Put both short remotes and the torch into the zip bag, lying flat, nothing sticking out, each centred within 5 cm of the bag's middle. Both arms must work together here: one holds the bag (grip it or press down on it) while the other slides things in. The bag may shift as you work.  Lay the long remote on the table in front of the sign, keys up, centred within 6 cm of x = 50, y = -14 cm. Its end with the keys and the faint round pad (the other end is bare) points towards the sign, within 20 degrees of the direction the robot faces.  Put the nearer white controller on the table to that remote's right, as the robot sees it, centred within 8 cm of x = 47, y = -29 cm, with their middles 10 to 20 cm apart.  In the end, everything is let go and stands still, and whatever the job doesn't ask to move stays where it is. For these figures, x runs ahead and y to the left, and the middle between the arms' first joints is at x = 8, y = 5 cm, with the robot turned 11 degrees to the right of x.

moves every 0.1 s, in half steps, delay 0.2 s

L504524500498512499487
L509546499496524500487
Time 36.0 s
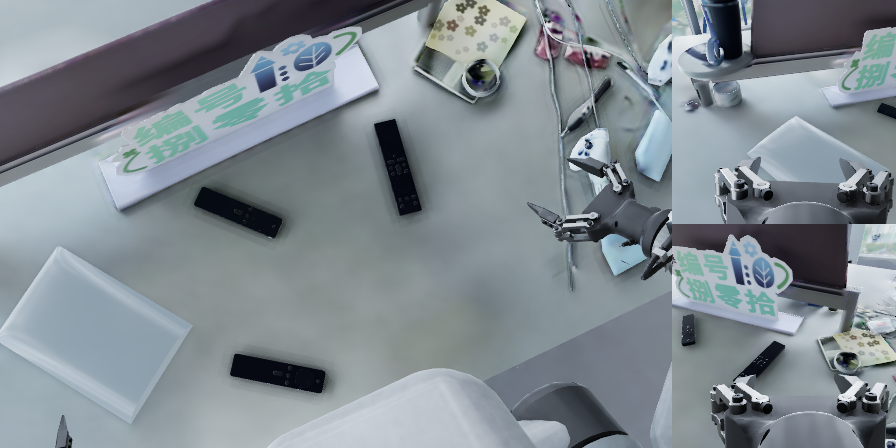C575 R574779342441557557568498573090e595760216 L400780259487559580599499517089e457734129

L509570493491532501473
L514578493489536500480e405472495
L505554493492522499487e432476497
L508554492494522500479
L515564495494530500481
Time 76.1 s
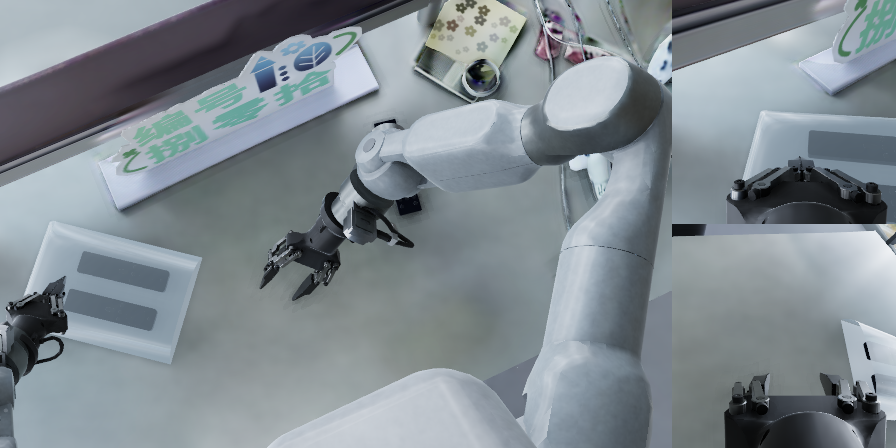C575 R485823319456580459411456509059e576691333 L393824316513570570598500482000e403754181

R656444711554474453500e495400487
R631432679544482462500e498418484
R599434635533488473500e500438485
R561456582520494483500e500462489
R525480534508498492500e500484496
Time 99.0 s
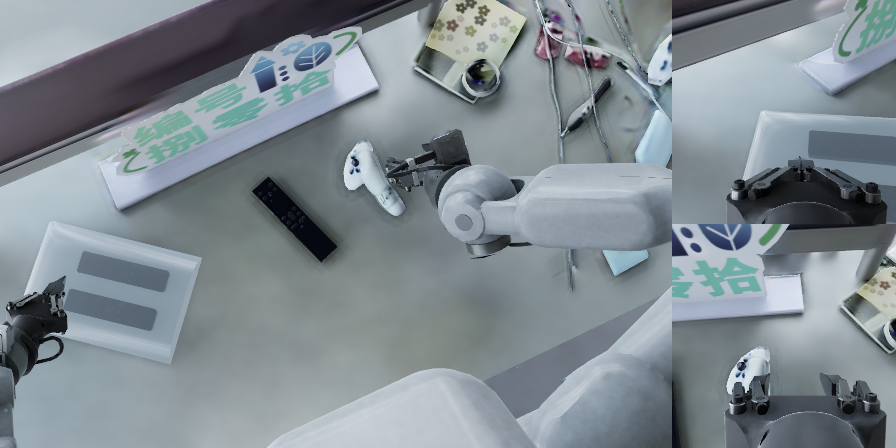C575 R533808369483582555597502526059e619695307 L392824316513570570598500482000e403754181

R697530548505584498500e518530473
R707530520504584495500e519524471
R699526497503578493500e518518473
R668522477500566494500e515514476
R630516474500550496500e512508481
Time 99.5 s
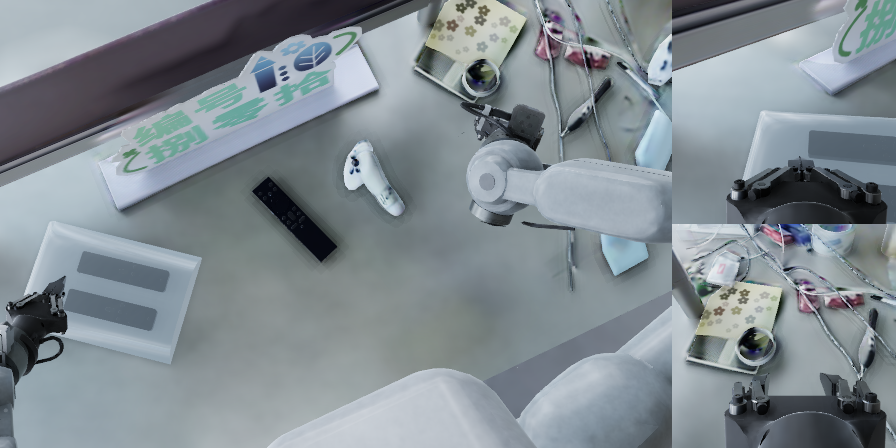C575 R580813381528578557589502454059e623701301 L392824316513570570598500482000e403754181

R580510479502530496500e507504488
R535504489501512498500e502502494
R509504495
hold
hold
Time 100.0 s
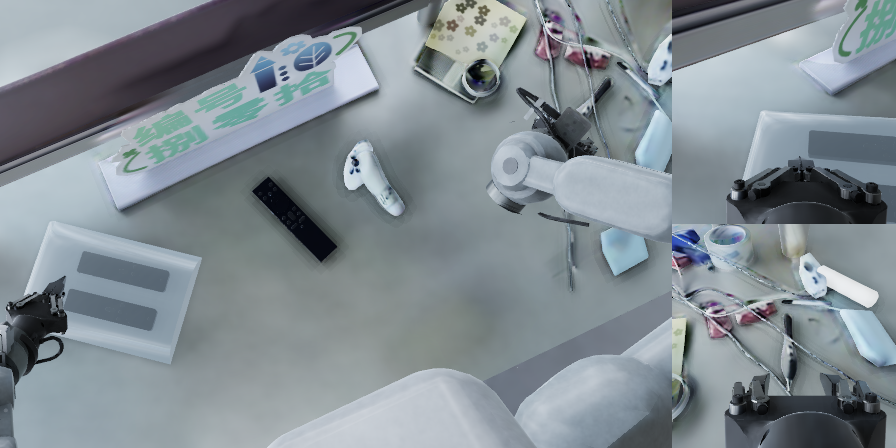C575 R598815377542577548575501434059e625703298 L392824316513570570598500482000e403754181

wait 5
R512520518500500500492
R524542536500500500492
R520534526499502497494
R517538522498500499491
R517548533500498500492
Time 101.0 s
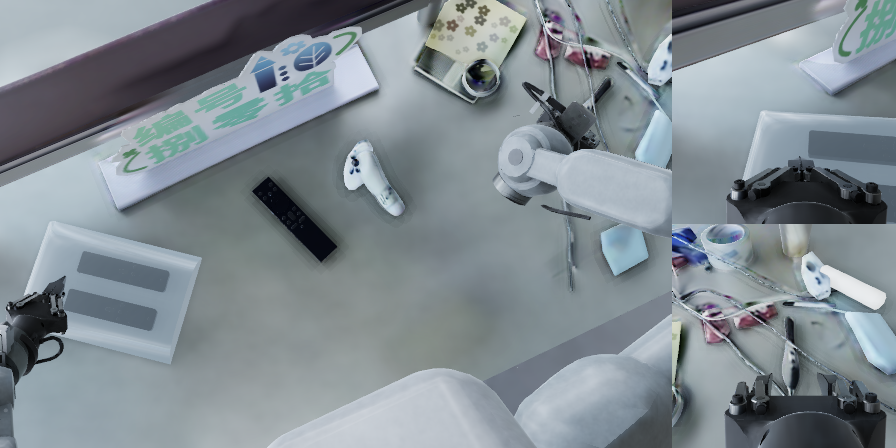C575 R602820382543576548574500433052e624705300 L392824316513570570598500482000e403754181

R522538525499500497494
R509534510
R502532510
R503524503500500500460
R499512497500500500460
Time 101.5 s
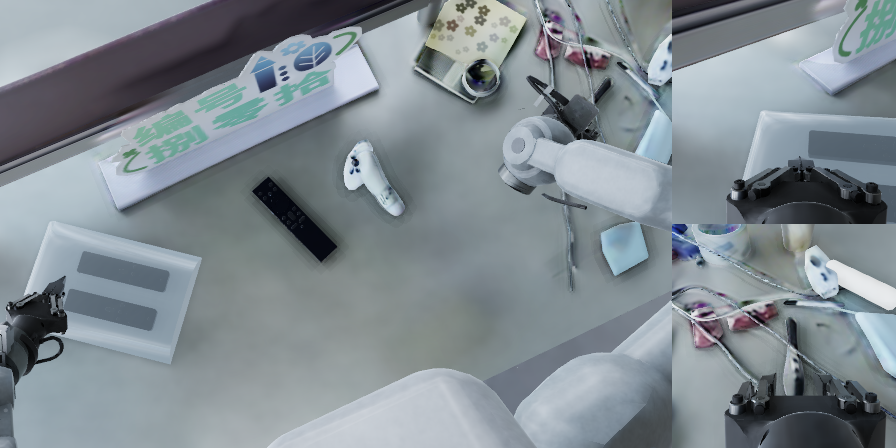C575 R605829387543576548575500434044e621709302 L392824316513570570598500482000e403754181

R496504498499500502468
R496504498499500502477
R496502498500500500477
R497502497498500499477
R483496480
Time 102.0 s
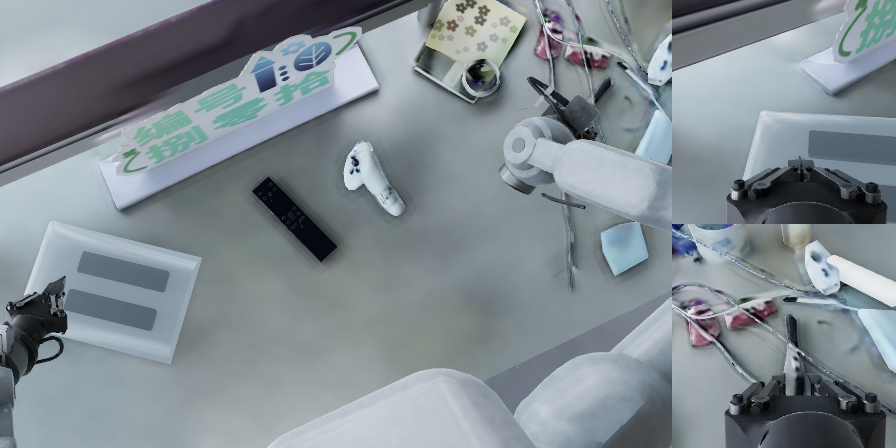C575 R605830388543576548575500433024e621710302 L392824316513570570598500482000e403754181

R467488465500498500490
R453486452502492501490
R453490448500490500490
R467494456498492499490
R469466465500486500490
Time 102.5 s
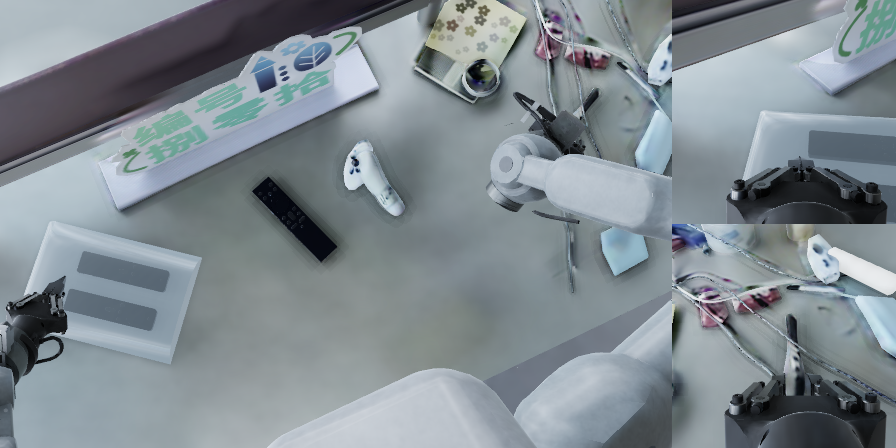C575 R597828378541577549577500436024e622708301 L392824316513570570598500482000e403754181

R470436463502478501490
R476406470502474501490
R486390481503472499490
R493388491503474499490
R495392491502476501490
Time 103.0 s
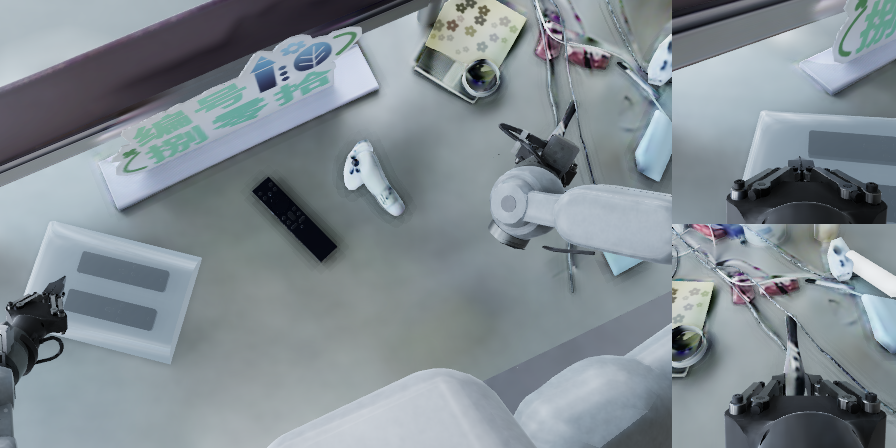C575 R589813369530577556588499453024e628699294 L392824316513570570598500483000e403754181

R500430500504486500490
R508468508506498500490
R503492503
R504496502
R504496502
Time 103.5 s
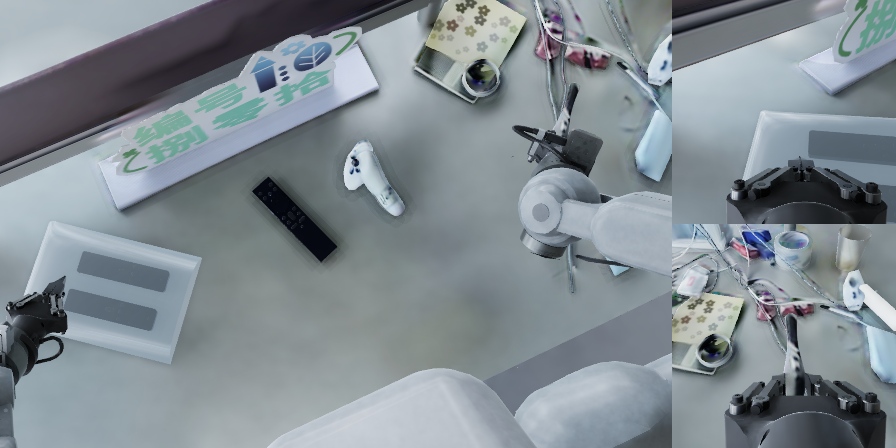C575 R588801368523577560593500463024e633690286 L392824316513570570598500483000e403754181

R503496503
R501496503
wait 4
R475506498498492499490e496508509
R407526489497472503490e487528527
R313550471492446508490e470552555
R230562434489422511490e451570581
R172550397491402511490e427574602
R285524423496436509490e447546569
